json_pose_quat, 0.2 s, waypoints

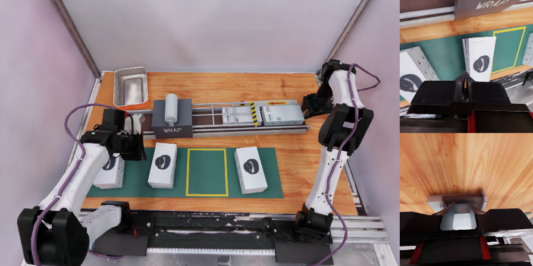R 470 -395 52, 1 -8 -100, -100 -6 0, 36. L 218 250 109, 38 -29 -88, -12 -96 27, 3. Camera -111 20 855, 50 4 -86, 5 -100 -2
{"right": {"position": [0.470, -0.395, 0.052], "rotation": [0.028, 0.727, -0.685, 0.030], "gripper": 0.036}, "left": {"position": [0.218, 0.250, 0.109], "rotation": [0.145, 0.968, -0.032, 0.203], "gripper": 0.003}}

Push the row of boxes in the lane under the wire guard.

{"right": {"position": [0.468, -0.359, 0.057], "rotation": [-0.001, 0.725, -0.689, 0.010]}, "left": {"gripper": 0.002}}
